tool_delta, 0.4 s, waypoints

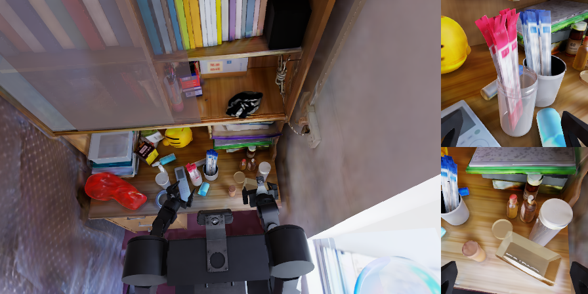R 130 1138 348, -14 64 76, 98 0 19, 99. L -195 1276 393, 44 20 87, 89 1 -45, 86. Camera 1391, -2 90 43, 100 2 0

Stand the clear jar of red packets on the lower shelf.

R500500500 L494503503500499499501
